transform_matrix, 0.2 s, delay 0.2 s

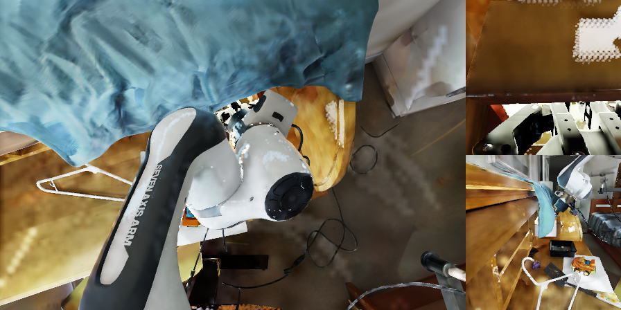R 720 -130 204, 58 18 -79, -28 96 1, 13. Camera 544 -123 773, 10 0 -99, 0 -100 0
matrix: -0.764 -0.284 0.579 0.720 -0.217 0.959 0.183 -0.130 -0.607 0.014 -0.794 0.204; gripper: 0.013

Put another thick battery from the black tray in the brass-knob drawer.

matrix: -0.751 -0.303 0.587 0.722 -0.239 0.953 0.186 -0.128 -0.616 -0.001 -0.788 0.209; gripper: 0.000
